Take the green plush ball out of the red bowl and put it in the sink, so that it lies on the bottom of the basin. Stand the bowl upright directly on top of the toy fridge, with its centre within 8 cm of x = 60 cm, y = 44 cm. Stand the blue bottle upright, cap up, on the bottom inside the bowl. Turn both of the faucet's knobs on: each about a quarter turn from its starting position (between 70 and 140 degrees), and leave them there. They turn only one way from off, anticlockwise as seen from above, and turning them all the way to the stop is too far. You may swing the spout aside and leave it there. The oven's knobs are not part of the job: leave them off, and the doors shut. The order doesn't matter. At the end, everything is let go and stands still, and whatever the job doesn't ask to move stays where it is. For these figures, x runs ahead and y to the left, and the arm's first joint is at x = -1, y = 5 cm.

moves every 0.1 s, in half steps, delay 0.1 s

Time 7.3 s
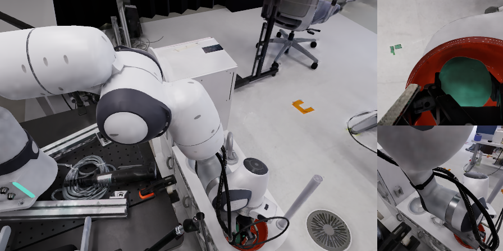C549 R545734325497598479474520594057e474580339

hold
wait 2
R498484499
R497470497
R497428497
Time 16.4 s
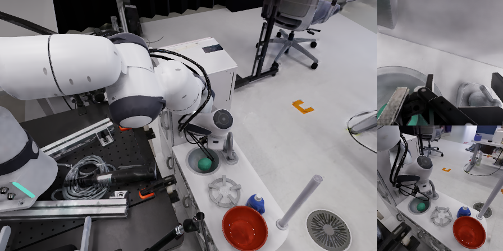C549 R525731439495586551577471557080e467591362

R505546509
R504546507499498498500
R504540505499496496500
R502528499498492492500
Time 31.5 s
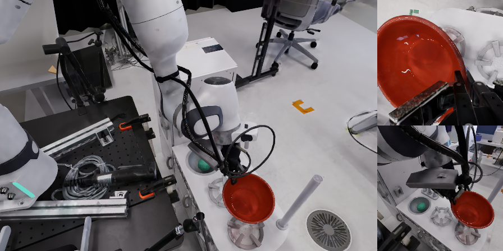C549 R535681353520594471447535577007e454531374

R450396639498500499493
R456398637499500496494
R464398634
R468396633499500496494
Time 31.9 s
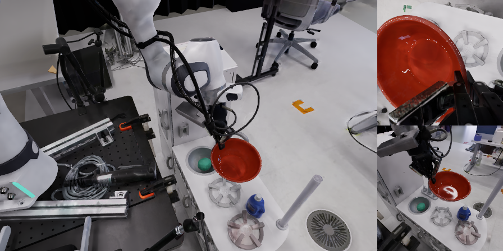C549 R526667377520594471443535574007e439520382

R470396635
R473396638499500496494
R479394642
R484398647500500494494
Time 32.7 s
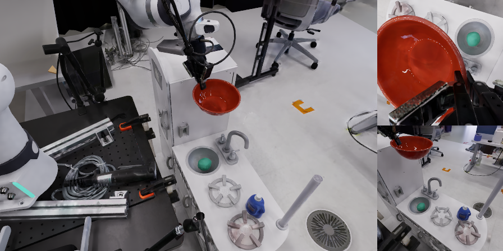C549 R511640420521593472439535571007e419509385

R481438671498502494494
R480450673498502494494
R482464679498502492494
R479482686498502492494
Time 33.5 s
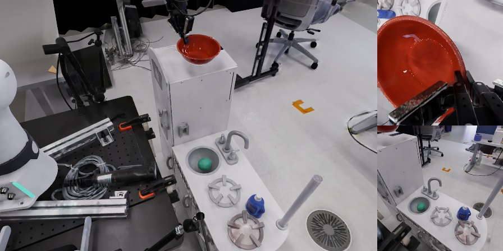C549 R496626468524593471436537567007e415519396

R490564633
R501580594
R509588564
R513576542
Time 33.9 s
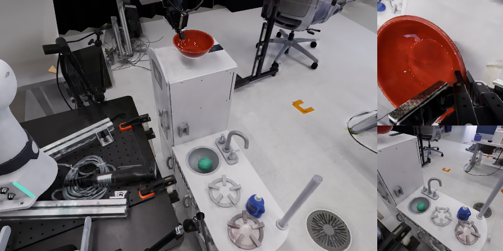C549 R492632483526592471436539566007e415532405

R514558531504506499494
R511534530506504498494
R507518531506504500494
R506512532506504500494
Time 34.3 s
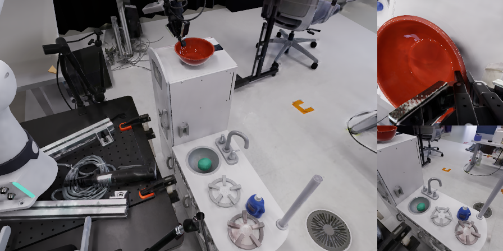C549 R494640484526591469437540566007e417539407

R503510530506504500494
R502512527506504500494
R501514525504504501494
R503514522
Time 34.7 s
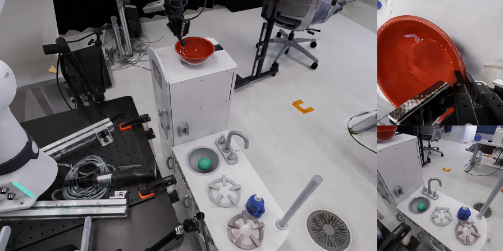C549 R494640485526592470437540567007e417540407

R503506518
R503504516
R500504513
R498502507
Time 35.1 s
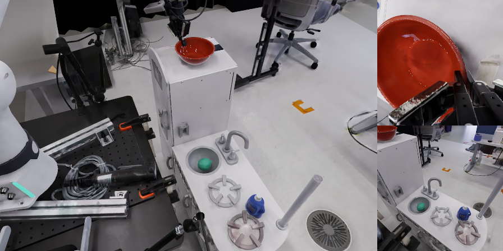C549 R494641487526592470438539568007e418542408

R497502503
hold
hold
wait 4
R498502501502500499540
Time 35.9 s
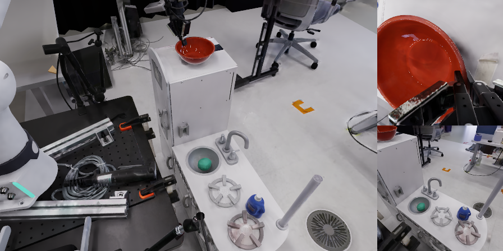C549 R494641488526592470438539568007e418543408

R498502501502500499540
R498500499502500499540
R505496494499500498537
R508492491499500498528
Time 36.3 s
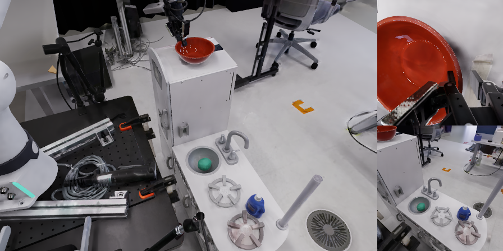C549 R493642489525593472437538568030e418543409

R508490491499500498520
R506490492499500498512
R504490493
R502490493
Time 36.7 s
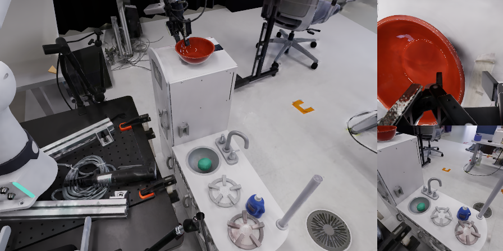C549 R494643488525593472438538569054e418543408

R501490496
R499492496
R499496498
hold
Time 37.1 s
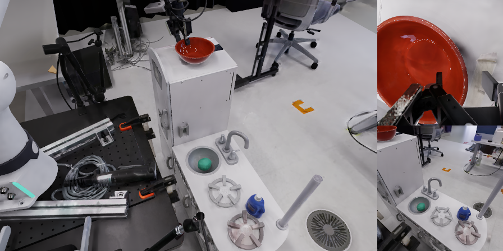C549 R494641488525593472438537569054e418542408

hold
hold
R499486502
R496470507
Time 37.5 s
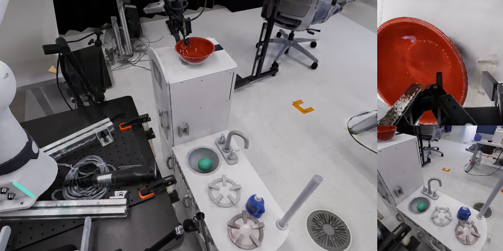C549 R494641487525593472438538568054e418541408

R491436513
R484408517
R489402499
R497406484499502502500
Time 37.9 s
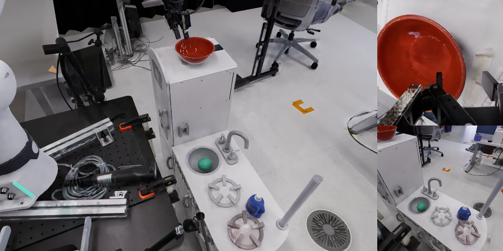C549 R493634489526593473438538569054e417538407

R522436441502500506500
R543466401505500509500
R560488362508498512500
R568496339510498514500
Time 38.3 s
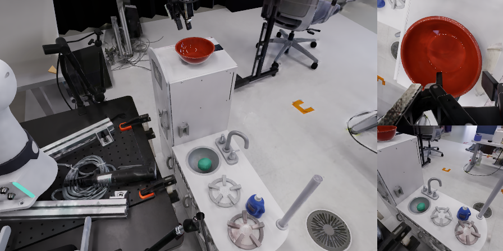C549 R497623483526593474438537570054e417529403

R566502327513496515500
R562502326515496514500
R557512332517496514500
R555520339517496514500e537432409
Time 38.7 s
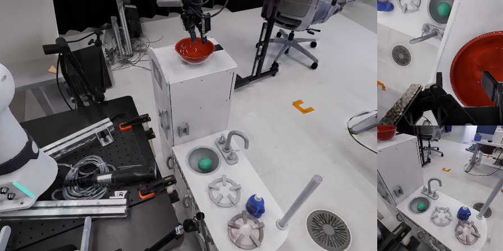C549 R511624458522595479437531571054e420516392

R556536347517496514500e543452420
R558548355516498512500
R561562364516498510500
R562572374515498508500
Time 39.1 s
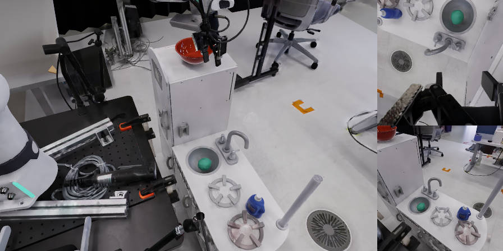C549 R522631432517597484435524572054e426510381

R562584383513498509500
R568592387512498507500
R575600389512498505500
R581608389512498505500
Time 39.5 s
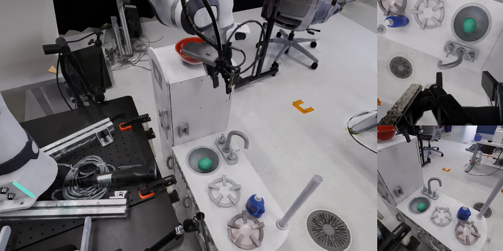C549 R530642411514598488434518573054e434511376

R586612390509498503500
R588614390509500503500
R592614390509500503500
R597614393511500503500
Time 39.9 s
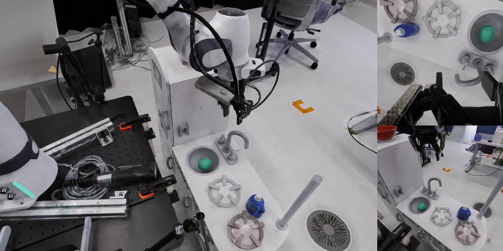C549 R538658391511599491433514573054e446517371

R603614393511500503500
R607616392511500503500
R606622395511500503500
R606628396513500502500e595636414
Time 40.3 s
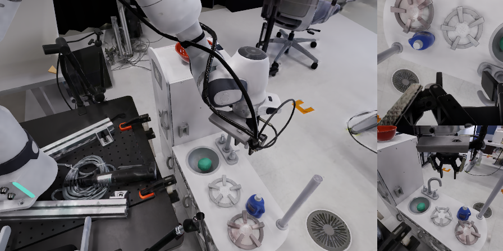C549 R547672372509599494433511573054e458528363

R597634412513500502500e584644418
R590638424513500500500
R575628450513500500500
R562618471511498501500
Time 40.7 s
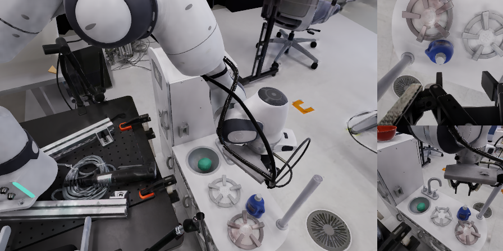C549 R556689356506600498433506574054e469543352

R551592491511498501500
R542570502508500500500
R537544503506500500500
R530526503
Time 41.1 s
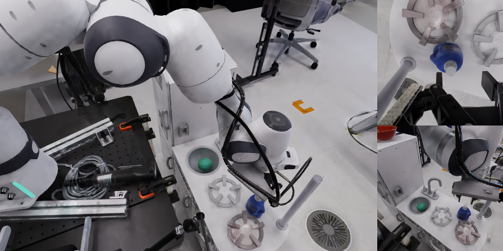C549 R559701353506600500432504574054e473555348

R526516503
R523514499
R518514499
R518514497
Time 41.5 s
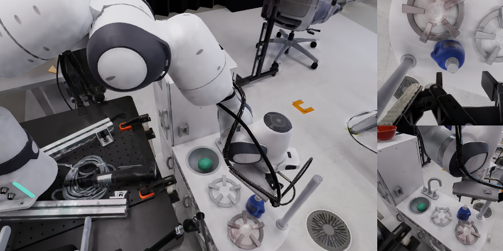C549 R561702354507600501432504574054e473557348

R518512499
R521506500
R520498502
R514494504
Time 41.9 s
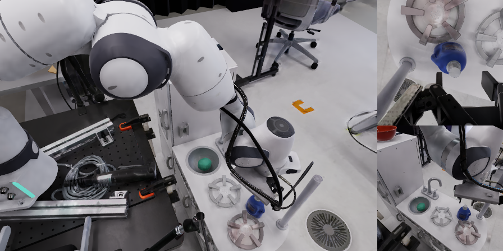C549 R562705353505600502432502574054e474560347

R508492506
R501494504
R499498502
R496500499
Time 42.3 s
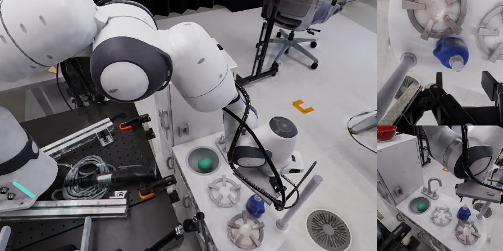C549 R564704354506600503433502574054e474561346

R496500499
R496500499
R496500499
R496500499
R496500499
R496498499
R496498499
R497498497
R497498497
R499498496
R499496496
R499496498
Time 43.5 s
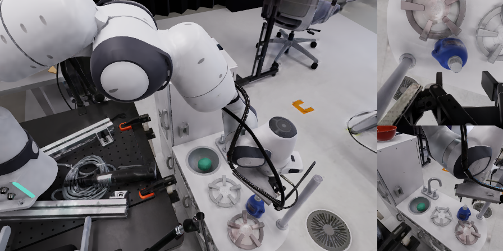C549 R563704354505600503433502574054e474561347

R500496500
R500496500
R500496500
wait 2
R500514500
R500534500
R500564500
R504594501
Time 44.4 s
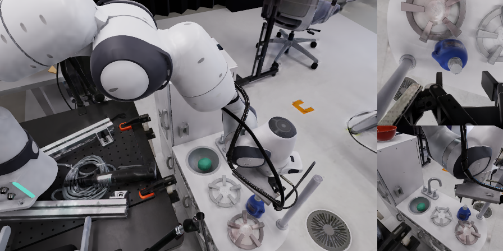C549 R562705354505600502432502574054e474561347

R513594500
R521586502
R526560503502502493500
R530538503502502493500
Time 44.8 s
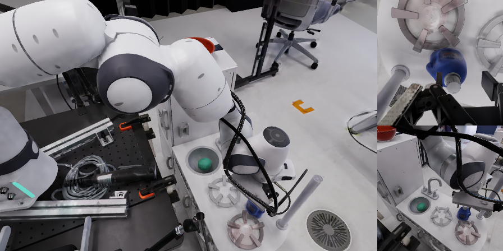C549 R560715353503600502432501573054e474568347

R528522502503502495500
R526516503
R521516502
R517518501
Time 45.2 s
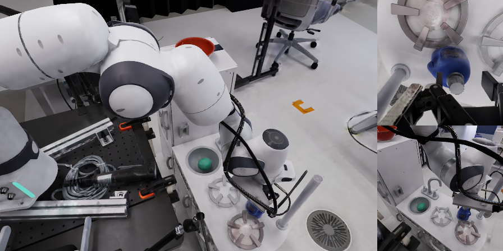C549 R561716354505600502432502573054e474572347

R515516500
R515510502
R513502502
R510496505
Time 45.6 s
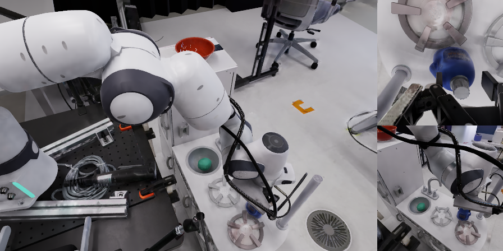C549 R562719353506600502432502574054e474575346

R504494505
R499494504
R496496501
R494498500
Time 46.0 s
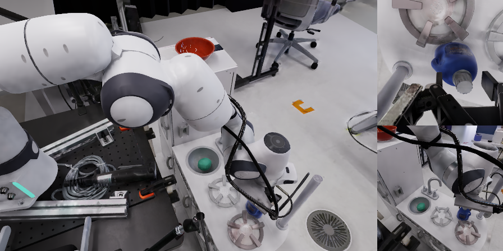C549 R564719354506600503433502574054e474576346

R495498497
R495498497
R495498497
R496498499
R496498499
R496498499
R496498499
R496498499498500501460
R496498499498500501460
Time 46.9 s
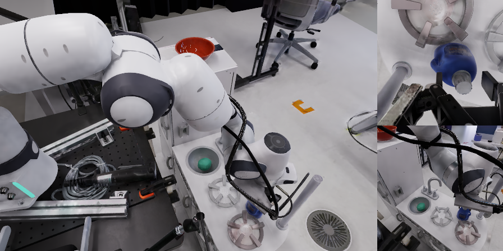C549 R564719354506600503433502574053e474576346

R498496499498500501460
R498496499498500501460
R496500499498500501467
R493506498498500501475
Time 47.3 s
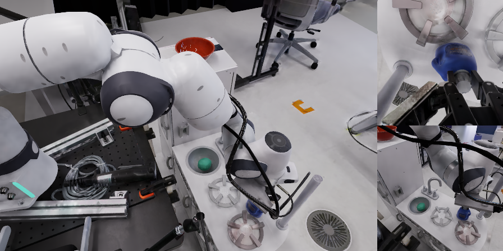C549 R564718354506600503433502574025e474575346

R495504497498498501475
R497504497498500501475
R497504497
R497504497
